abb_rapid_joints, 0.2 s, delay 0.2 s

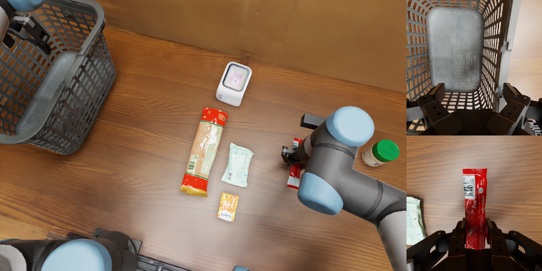R joints -191 -92 136 -134 -90 -11, 383 -189 97, 0 0 -100, 0 -100 0, 25. L joints -165 -94 97 -93 -90 15, 409 500 346, -1 0 -100, 0 -100 0, 85. Camera 141 24 820, 33 9 -94, 26 -97 0
T_ROB_R: MoveAbsJ [-191.0,-92.1,136.4,-134.2,-90.1,-10.9], vmax, fine, tool0;
T_ROB_R: g_MoveTo 25.2;
T_ROB_L: MoveAbsJ [-164.5,-93.9,97.5,-93.2,-90.2,15.3], vmax, fine, tool0;
T_ROB_L: g_MoveTo 84.9;

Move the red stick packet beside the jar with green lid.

T_ROB_R: MoveAbsJ [-202.2,-82.6,127.4,-134.7,-90.1,-22.7], vmax, fine, tool0;
T_ROB_R: g_MoveTo 0.1;
T_ROB_L: g_MoveTo 85.0;
